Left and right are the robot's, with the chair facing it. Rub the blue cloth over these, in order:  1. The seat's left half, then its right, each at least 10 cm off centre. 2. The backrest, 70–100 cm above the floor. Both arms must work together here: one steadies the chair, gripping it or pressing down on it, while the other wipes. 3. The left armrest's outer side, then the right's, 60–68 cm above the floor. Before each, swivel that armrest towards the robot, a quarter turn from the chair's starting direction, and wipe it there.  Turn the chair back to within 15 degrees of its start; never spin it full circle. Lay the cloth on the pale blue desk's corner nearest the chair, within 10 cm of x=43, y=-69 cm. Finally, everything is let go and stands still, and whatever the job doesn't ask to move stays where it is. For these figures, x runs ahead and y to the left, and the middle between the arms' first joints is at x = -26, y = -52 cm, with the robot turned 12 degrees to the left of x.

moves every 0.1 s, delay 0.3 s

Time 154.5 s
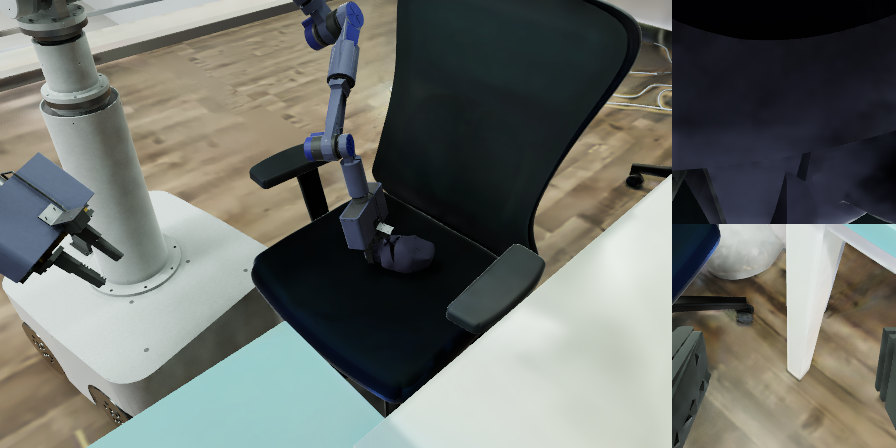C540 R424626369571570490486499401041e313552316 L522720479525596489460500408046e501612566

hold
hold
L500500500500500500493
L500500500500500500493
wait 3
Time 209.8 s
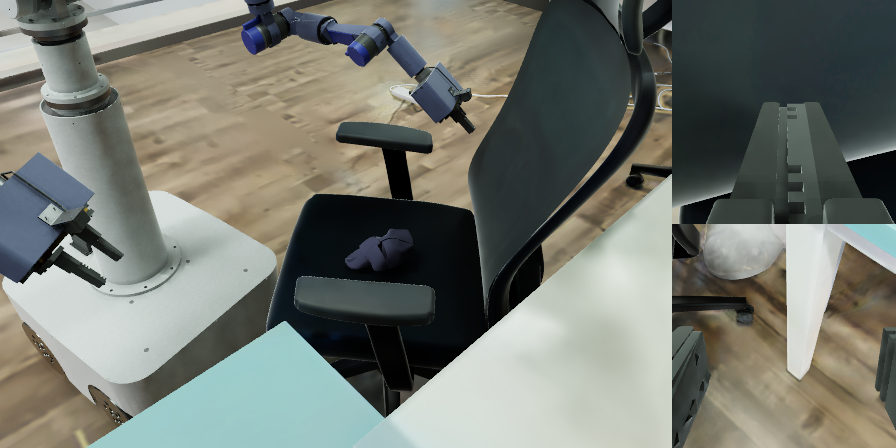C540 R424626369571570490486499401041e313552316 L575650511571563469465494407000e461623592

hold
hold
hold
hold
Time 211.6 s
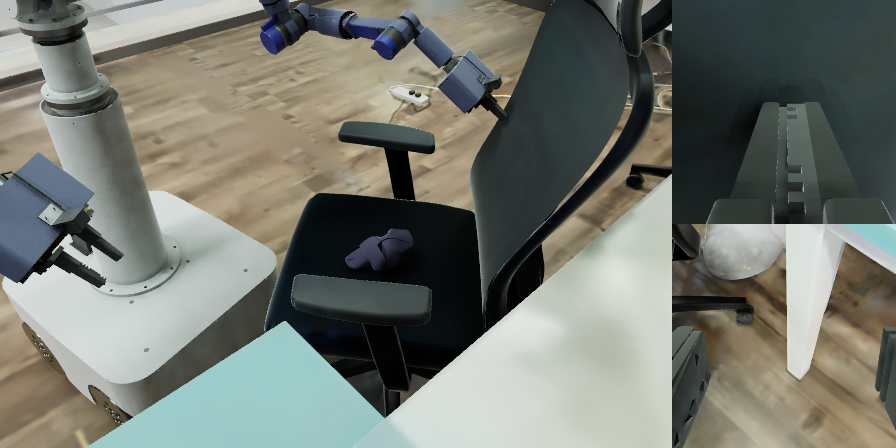C540 R424626369571570490486499401041e313552316 L591644510574558465457500410000e473621592

L505500490500503499500
L505500488500504500500
L505499487500504500500
L505499487500503500500
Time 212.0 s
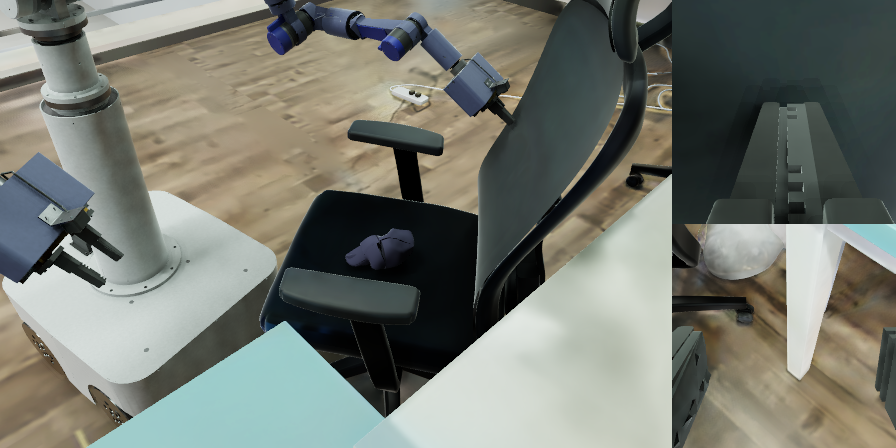C540 R424626369571570490486499401041e313552316 L594644505572558462453501412000e477620591

L505499487500503500500
L505499487500504500500
L505499486499504500500
L504499489
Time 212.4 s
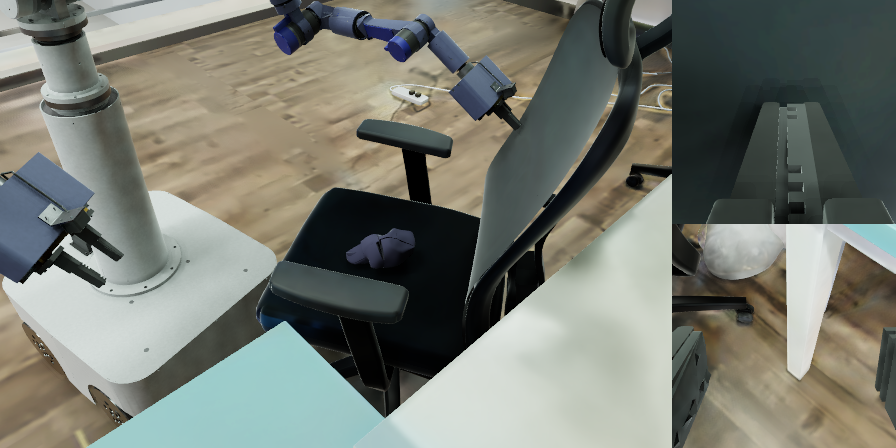C540 R424626369571570490486499401041e313552316 L596644499570558458447501415000e482619589

L503499489500503500500
L502500487500504500500
L503500486500503500500
L503499486500503500500
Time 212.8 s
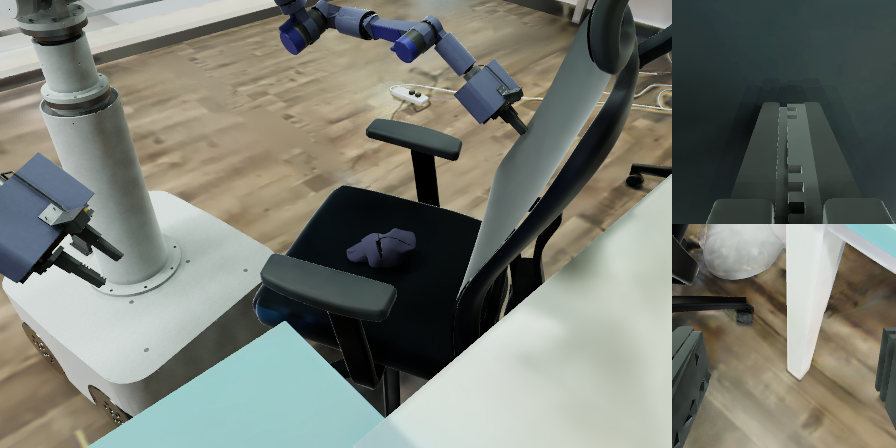C540 R424626369571570490486499401041e313552316 L598644495568558454444500417000e486618588

L503499486500504500500
L503499486500504500500
L503499486500504500500
L502499489
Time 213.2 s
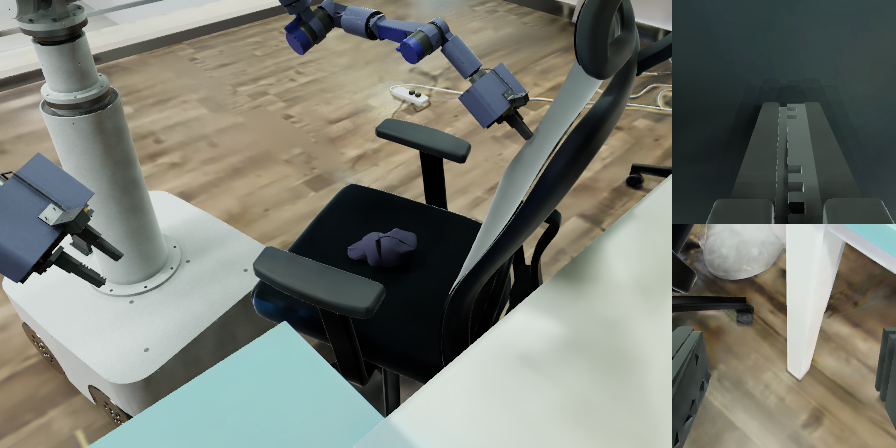C540 R424626369571570490486499401041e313552316 L599644489565558451439501420000e490617586

L501499489499502500500
L500500487500504500500
L501499486500504500500
L501499486500503500500
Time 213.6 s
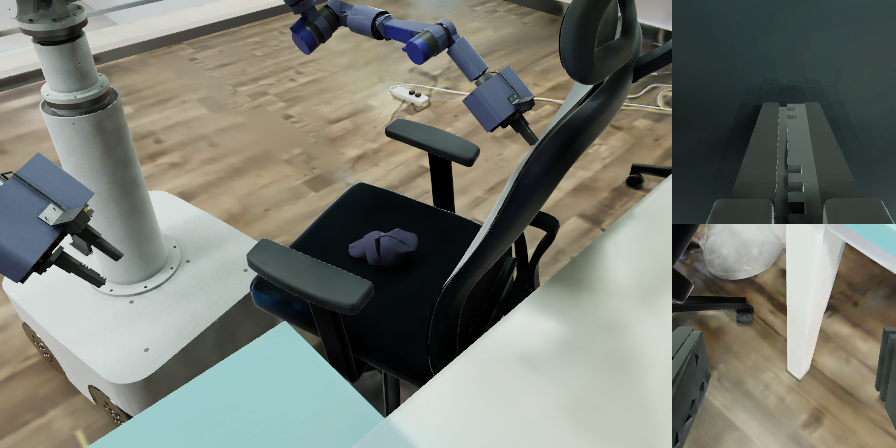C540 R424626369571570490486499401041e313552316 L600644484563558448436501424000e493616584

L500499486500504500500
L500499485499504500500
L501499485499503500500
L500499489500503500500
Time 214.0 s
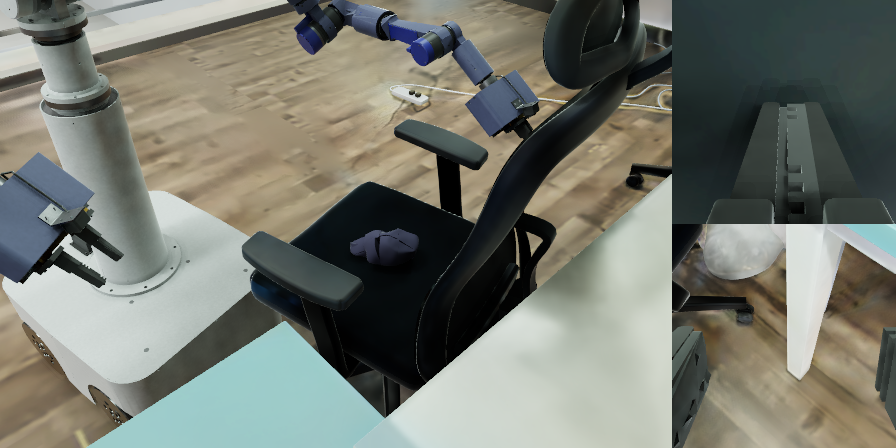C540 R424626369571570490486499401041e313552316 L600644478560558444431501427000e496614581

L499500489500503500500
L499500487500503500500
L499499486500503500500
L498499486500504500500
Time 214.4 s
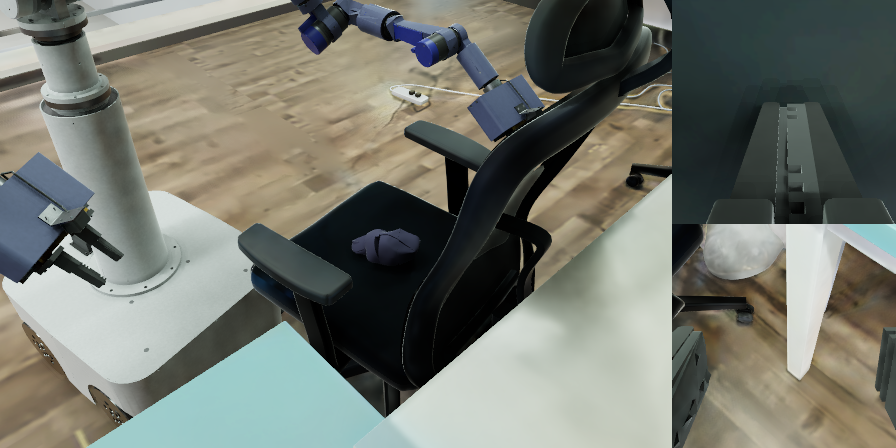C540 R424626369571570490486499401041e313552316 L600644472556558441427501431000e499613579

L498500486500504500500
L498499486500503500500
L498499486499503500500
L499500489499503500500
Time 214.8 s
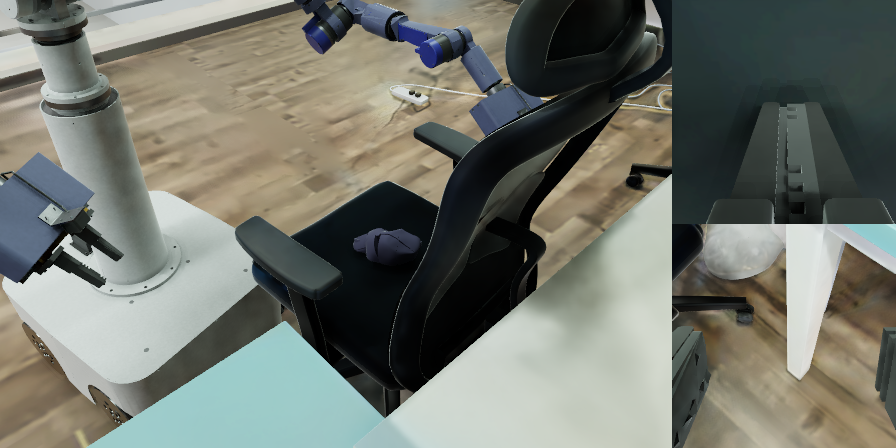C540 R424626369571570490486499401041e313552316 L599644467553558438424501435000e502612577

L497500489500503500500
L496499488500503500500
L496499487500503500500
L496500486500504500500
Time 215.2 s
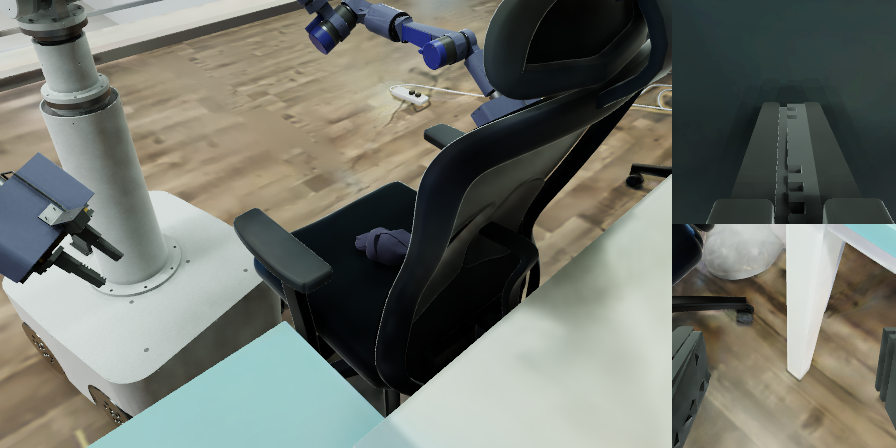C540 R424626369571570490486499401041e313552316 L598644461550558435421501439000e504610574

L495500486500504500500
L495499486500504500500
L496499486500504500500
L497499489
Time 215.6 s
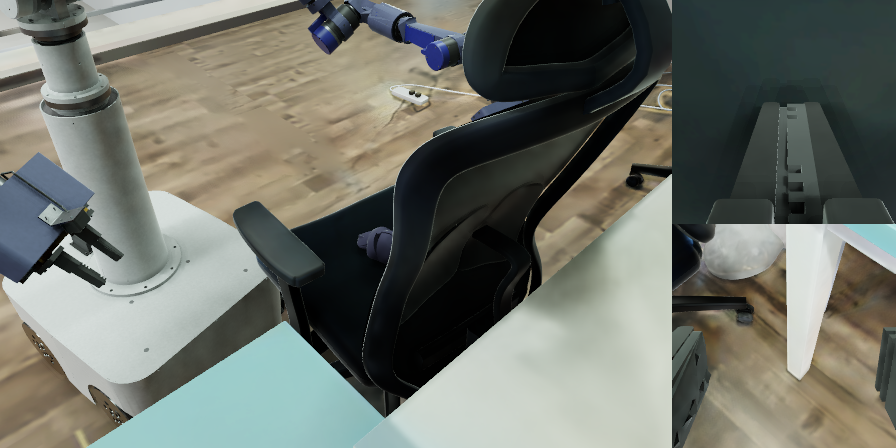C540 R424626369571570490486499401041e313552316 L597644456547558433418501443000e506609571

L496499490500502500500
L494500488500504500500
L493500487499504500500
L493500487499503500500
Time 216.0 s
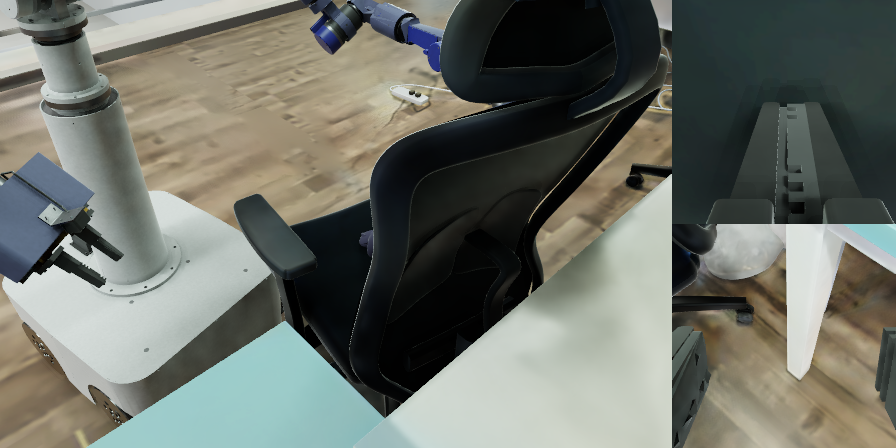C540 R424626369571570490486499401041e313552316 L595644450543558431415501448000e508608568

L494500487500504500500
L493499487500504500500
L493499488500503501500
L495500491
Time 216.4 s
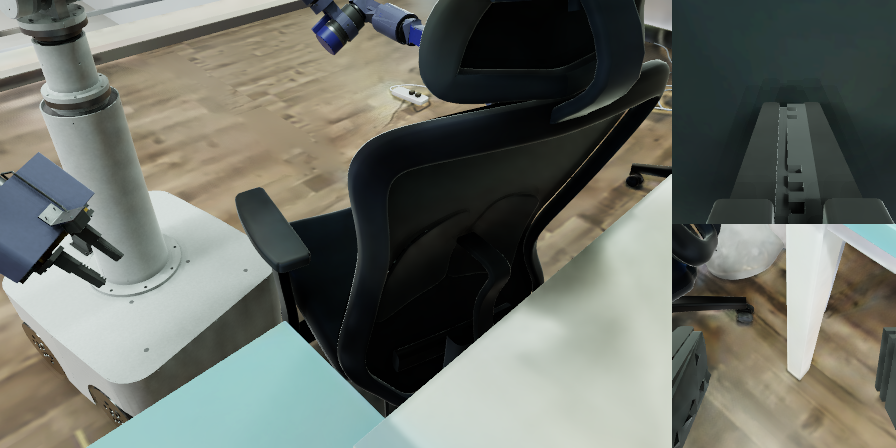C540 R424626369571570490486499401041e313552316 L592644445540557428412501452000e509607566

L494499490500503500500
L492500489500504500500
L492500489500504500500
L491500488500504500500
